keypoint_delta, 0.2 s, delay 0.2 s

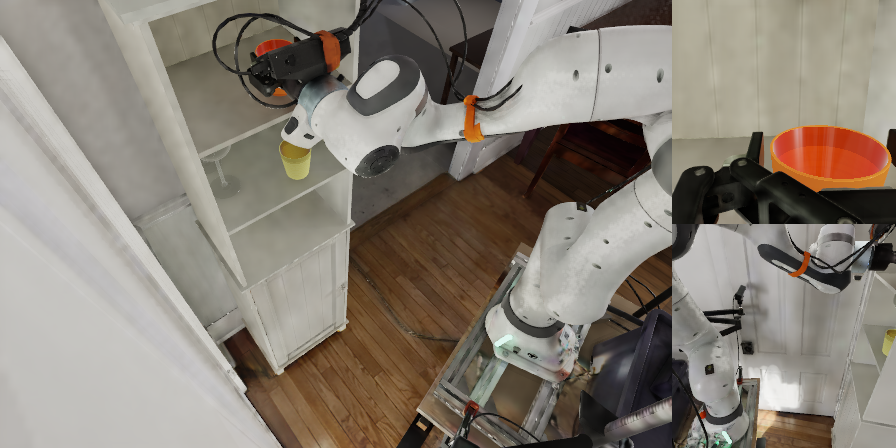R -117 434 721, -53 0 85, 85 -2 53, 88. Camera 1385, 0 81 59, 100 0 0

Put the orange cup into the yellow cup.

R501500502494496495501500502
